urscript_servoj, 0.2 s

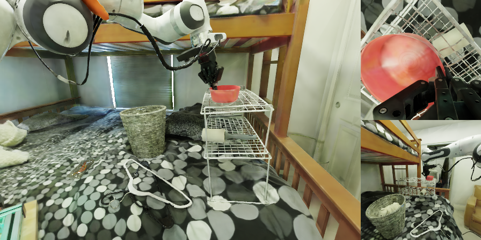R joints -7 37 21 -57 -26 101 14, 775 18 412, 18 -20 -96, 5 98 -20, 5. Camera 226 -487 511, 57 77 -30, 80 -60 -1
servoj([-0.1220, 0.6421, 0.3657, -0.9976, -0.4558, 1.7693, 0.2361])
rq_move(242)

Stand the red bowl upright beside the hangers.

servoj([-0.1472, 0.4743, 0.3861, -1.1613, -0.4098, 1.7721, 0.2156])
rq_move(255)
